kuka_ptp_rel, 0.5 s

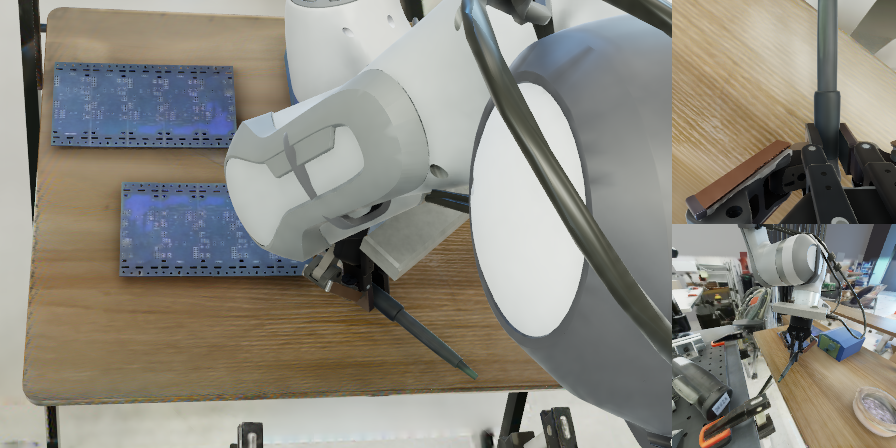R joints 5 42 1 -114 -20 137 -18, 503 22 40, -28 -24 -93, -66 75 0, 18. Camera 151 217 859, 45 -17 -87, -6 -98 17

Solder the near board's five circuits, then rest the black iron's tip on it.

PTP_REL {A1 -1.61, A2 -7.28, A3 3.14, A4 -10.42, A5 -0.06, A6 11.69, A7 -5.91}
GRIP(0.0)
